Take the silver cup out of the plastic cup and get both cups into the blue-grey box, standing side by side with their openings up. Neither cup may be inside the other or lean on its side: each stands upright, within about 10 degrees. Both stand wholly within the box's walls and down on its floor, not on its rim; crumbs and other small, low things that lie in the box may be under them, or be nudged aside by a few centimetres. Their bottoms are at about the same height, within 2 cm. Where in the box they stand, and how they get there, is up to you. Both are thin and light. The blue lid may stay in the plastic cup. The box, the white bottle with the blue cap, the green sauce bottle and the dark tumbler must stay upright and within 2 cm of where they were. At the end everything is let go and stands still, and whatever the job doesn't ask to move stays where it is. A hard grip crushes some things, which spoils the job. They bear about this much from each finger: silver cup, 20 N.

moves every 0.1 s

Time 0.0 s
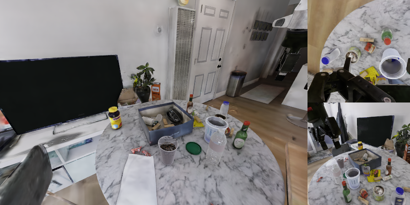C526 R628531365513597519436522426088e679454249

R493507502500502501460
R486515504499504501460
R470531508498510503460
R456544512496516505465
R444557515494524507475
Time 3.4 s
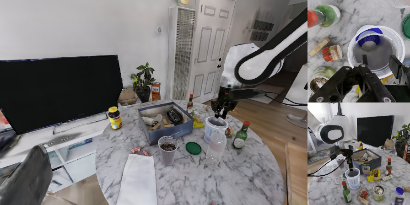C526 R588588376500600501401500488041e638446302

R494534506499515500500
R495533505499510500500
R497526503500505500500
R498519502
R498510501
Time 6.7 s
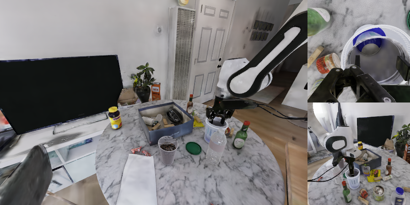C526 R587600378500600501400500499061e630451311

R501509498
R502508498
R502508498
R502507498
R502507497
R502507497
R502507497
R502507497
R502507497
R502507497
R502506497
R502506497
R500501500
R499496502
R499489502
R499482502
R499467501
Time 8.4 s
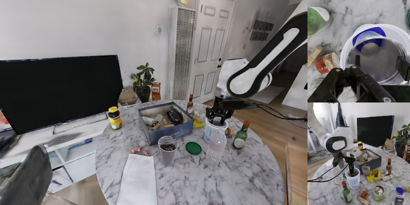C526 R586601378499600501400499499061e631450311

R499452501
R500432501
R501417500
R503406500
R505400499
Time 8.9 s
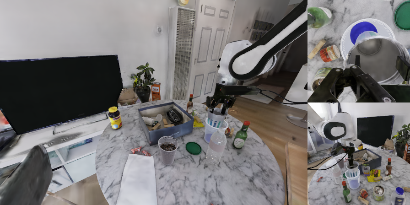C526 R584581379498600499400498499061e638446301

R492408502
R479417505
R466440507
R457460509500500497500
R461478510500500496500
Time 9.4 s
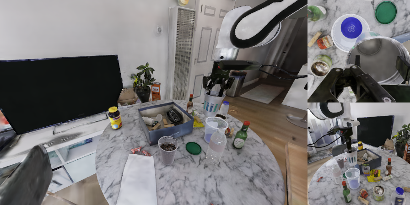C526 R573557380497600501400497498061e643443293

R467489512500501496500
R481494511500501496500
R492494510500501496500
R500492508500501496500
R503489506500501497500
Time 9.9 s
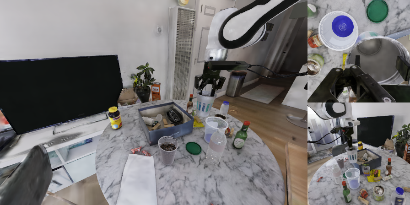C526 R566558382497600500400497498061e638445298

R504487504500501497500
R505487504500500497500
R505489504
R504492503
R504496501
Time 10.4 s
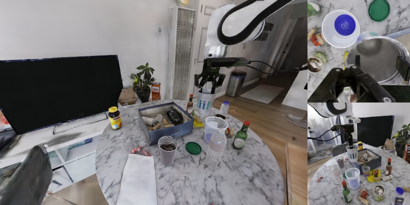C526 R566556383500600500400500498061e638445298

R503499500
R502500499
R502500499
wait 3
R500500498
R500500498
R501500498
R501500498
R501500498
hold
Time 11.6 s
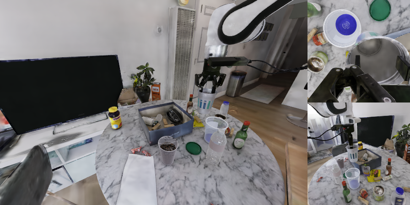C526 R567555383500600500400500499061e638445298

R489501501
R478502504501498500500
R458503509501495500500
R440504516500493500500
R421507523500489500500
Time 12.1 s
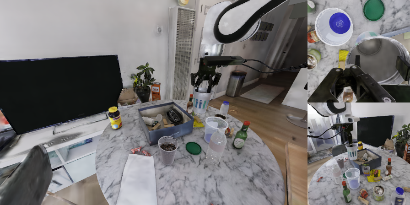C526 R558554383499600501400499494061e635446300

R411511527499487499500
R405514530499484499500
R403515532498483498500
R405515532498483498500
R407515532498484499500
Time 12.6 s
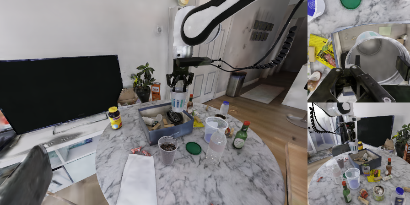C526 R528555389500600502403500475061e618457313

R417514530498487499500
R426513528499490500500
R442512524499493500500
R454511520499495500500
R469510516498497500500
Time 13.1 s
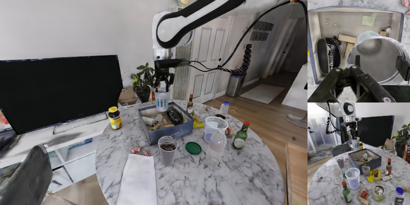C526 R508557394500600501406501465061e603471322

R479508513
R486508510
R490507508
R492507506
R493508505
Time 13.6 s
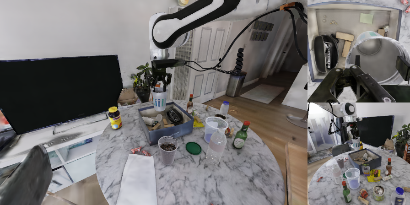C526 R505557396501600501406501465061e601476324

R493507505
R494504505
R496500504
R498497502
R500496501
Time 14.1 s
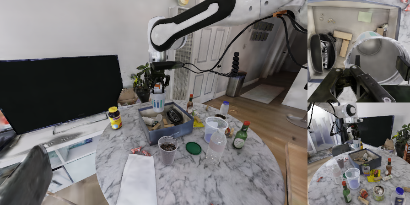C526 R503560397500600500407500464061e599479326

R501497499
R501498498
R502500498
R502500498
R502500498
R502500498
R502500498
R502500498
R502500498
R502500498
R502500498
R502499499
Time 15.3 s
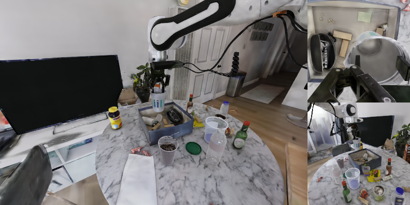C526 R503559397500600499407500464061e599479326

R501498499
R501498499
hold
hold
hold
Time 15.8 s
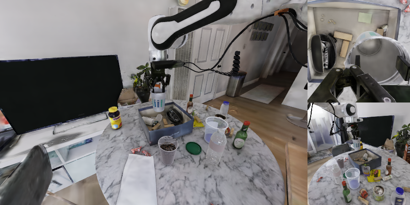C526 R504558397500600499407500464061e599478325

hold
R499501501
R498501502
R498500502
R498500502
R498502494
R498504486
R498510471
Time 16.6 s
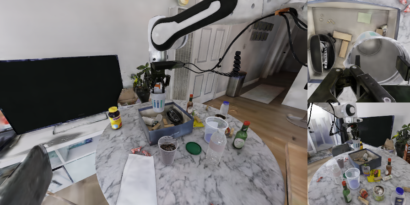C526 R503560396500600500407500463061e600478325

R498514459
R500526460
R502536466
R505545479
R505551490
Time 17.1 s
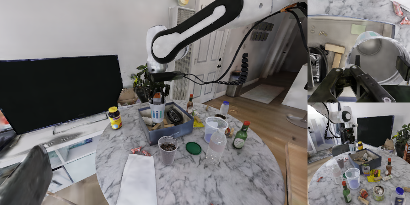C526 R502571384500600500407500463061e600474321

R505554496
R502555500
R499555503
R498554505
R497549506
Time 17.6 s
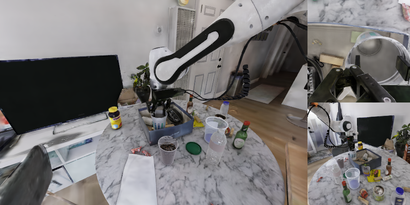C526 R504590382500600499407499463061e597478323

R497544506
R496536506
R496531505
R496523505
R496518505
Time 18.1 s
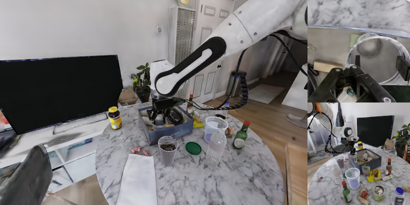C526 R504601382499600499407499463061e595483325

R496513505
R496509504
R496508504
R496507504
R496507504
R496507504
R496507503
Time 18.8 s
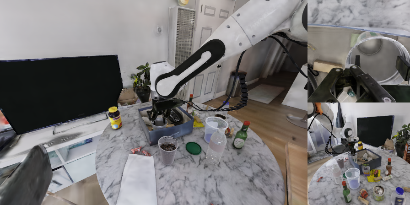C526 R504603383500600499407499464061e595484325

R496506503
R497504502
R498503501
R500503500
R501502500
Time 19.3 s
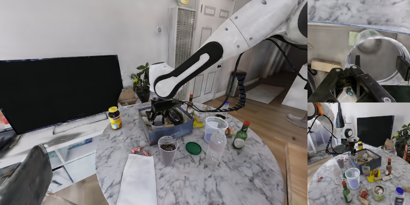C526 R503604384499600500407499464061e594486325

R502502500
R502502500
R502502500
R502502500
R502502500
R502502500
R502502500
R502502500
R502501500500499500493
R501500500500499500493
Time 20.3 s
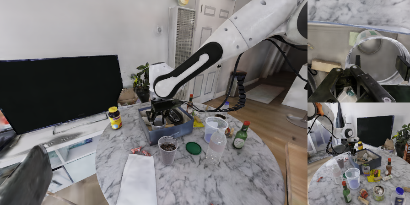C526 R503604384500600500407500464057e594486325

R501500500500499500495
R499495500
R498492500
R498492500
R499493500
R499493500
R499493500
R499493500
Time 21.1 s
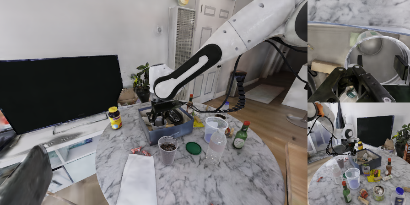C526 R503605384501600500407500463055e593487326

R500494499
R500495499
R501497498
R502499498
R502501497
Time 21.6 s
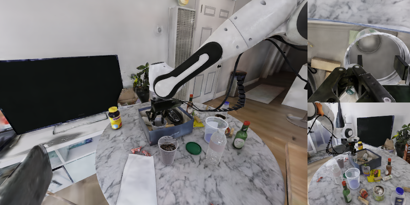C526 R502604384500600500407500463055e594486325

R503501497
R503501497
R502501498
hold
hold
R500492500
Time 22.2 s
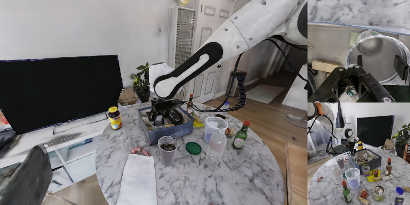C526 R503604384500600500407500463055e594486325

R500485500
R500470500
R501458499
R507442498
R512430496
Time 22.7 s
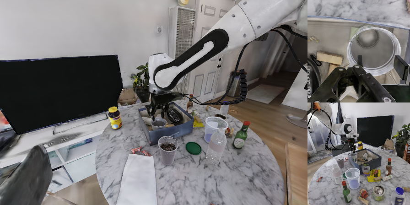C526 R503591385500600501407500463055e597480323

R533433494
R553439492
R574460491
R588477489
R594491487
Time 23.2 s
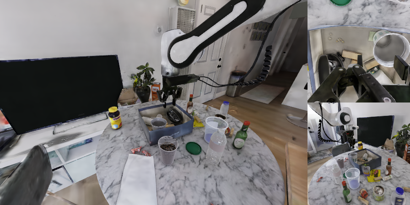C526 R522573384501600501407502463055e610463316

R594498486
R592500486
R590499486
R588498487500501503500
R587498488500501503500
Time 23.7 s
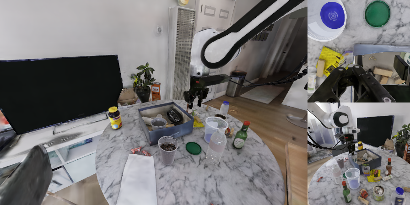C526 R557574381503600499407502463055e628450307

R582504490501501503500
R577510491501501503500
R562517493501500503500
R548522495501500503500
R530521498501500503500
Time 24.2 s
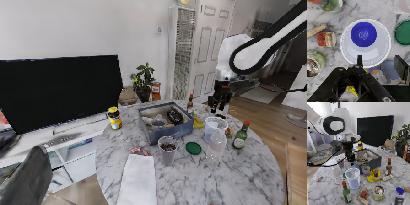C526 R584580377503600500407502463055e639445300

R517518501501500503500
R505510505501501503500
R499503507501501503500
R495499509
R495497510
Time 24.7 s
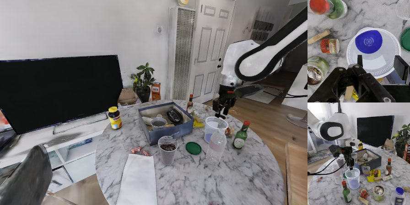C526 R588584375502600500407502463055e639445300

R495497511
R495497510
R496497509
R496498508
R496498506
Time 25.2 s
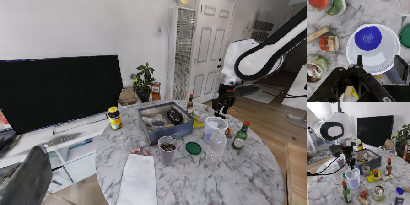C526 R587583377500600501407500464055e639445300

R497500504
R498501502
R499503500
R500503500
R500503500
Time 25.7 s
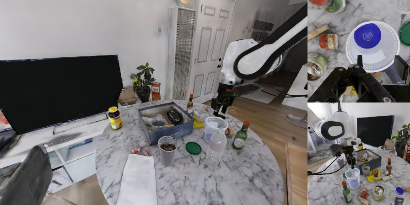C526 R587583378499600501407500464055e639445300

hold
hold
hold
hold
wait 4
R500507499
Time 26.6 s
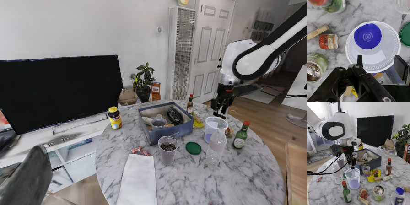C526 R587584378500600500407500464055e638446301

R500516499
R500526500
R500534501
R499539502
R499541502
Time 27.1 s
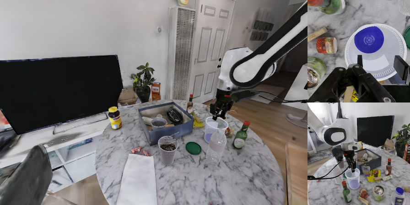C526 R587592378501600499407500464055e635448306

R499538501
R499533501
R498526501
R497519502
R496511502
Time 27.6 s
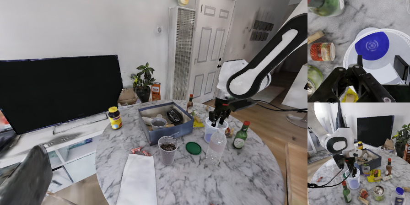C526 R588603377501600499407501464055e630451313

R496506502
R496502502
R496501502
R496501502
R496501502
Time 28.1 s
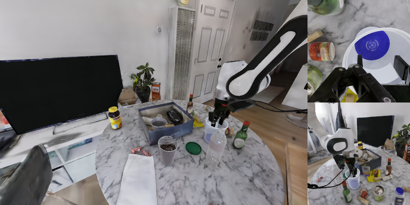C526 R588603378501600499407501464055e629452313

R497502501
R498502499
R499502499
hold
hold
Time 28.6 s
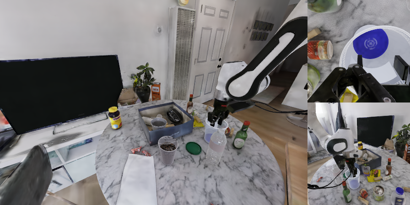C526 R587604378500600500407500463055e629452314

hold
hold
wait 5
R501499499500500500533
R501499499500500500533
R501499499500500500531
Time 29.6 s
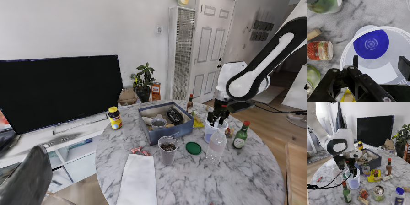C526 R587604378500600500407500464072e629452314

R500499500500500500521
R500498500500500500512
R500498500500500500509
R500498500500500500509
R500498500500500500509
R500498500500500500509
R500498500500500500509
R500498500500500500509
R500499500500500500509
R500490499500500500509
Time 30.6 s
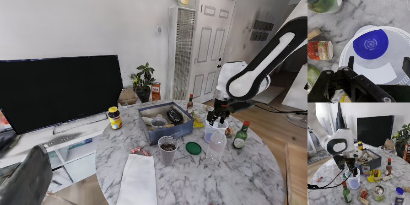C526 R587603378500600500407500464079e629452313

R500482499500500500509
R501464499499500500509
R502449497499500499509
R503428497499500499509
R503414498500500499509
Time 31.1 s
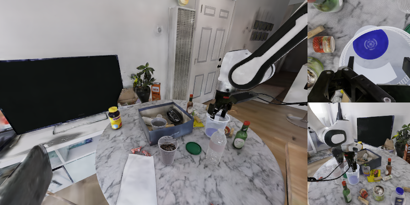C526 R586589378499600500407499464079e635447305

R494408501500500499509
R486408505501500499509
R468430510501500498509
R453454515500501497509
R451480516499501496509
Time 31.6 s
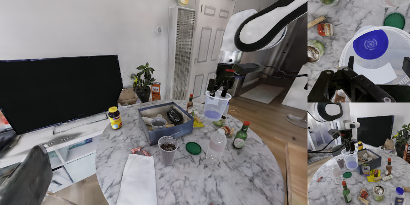C526 R579561379496600501407497463079e645443291

R454498517499501496509
R469508515498501496509
R482511513498502496509
R491509511499502496509
R494506509499502496509
